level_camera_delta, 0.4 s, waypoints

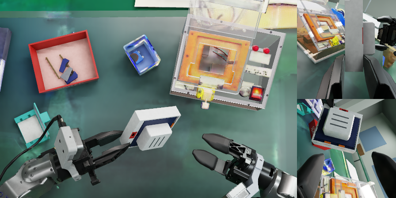R 105 673 17, -90 -1 43, 20 -90 38, 60. L -39 685 28, 91 5 40, 39 -38 -84, 22. Camera 859, 1 99 15, 100 -1 0

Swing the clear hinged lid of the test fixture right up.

R570526525543516462499 L492503515553488533478
